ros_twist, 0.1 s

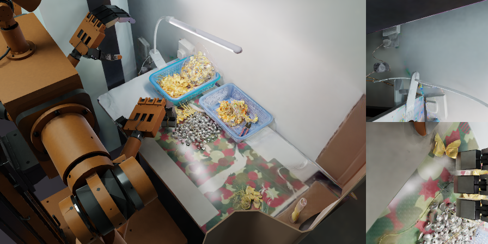R 317 43 18, 3 -8 -100, -97 25 -5, 56, tips -131 -50 134, -156 -113 131, -134 -142 130, -111 -168 117. L 406 434 164, 57 2 -82, 54 75 39, 121, tips -132 38 143, -217 178 106, -192 209 104, -161 233 94. Camera -44 -709 1049, 37 53 -76, 82 -58 0

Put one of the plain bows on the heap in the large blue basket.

right_twist: {linear: {x: -0.003, y: 0.002, z: -0.016}, angular: {x: 0.04, y: 0.04, z: -0.02}}
right_gripper: {position: 0.055}
right_thumb: {thumb_x: 0.000, thumb_y: 0.000, thumb_z: 0.000}
right_index: {index_x: -0.002, index_y: 0.003, index_z: -0.016}
right_middle: {middle_x: 0.000, middle_y: 0.000, middle_z: 0.000}
right_ring: {ring_x: 0.000, ring_y: 0.000, ring_z: 0.000}
left_twist: {linear: {x: 0.000, y: 0.000, z: 0.000}, angular: {x: 0.00, y: 0.00, z: 0.00}}
left_gripper: {position: 0.121}
left_thumb: {thumb_x: 0.000, thumb_y: 0.000, thumb_z: 0.000}
left_index: {index_x: 0.000, index_y: 0.000, index_z: 0.000}
left_middle: {middle_x: 0.000, middle_y: 0.000, middle_z: 0.000}
left_ring: {ring_x: 0.000, ring_y: 0.000, ring_z: 0.000}
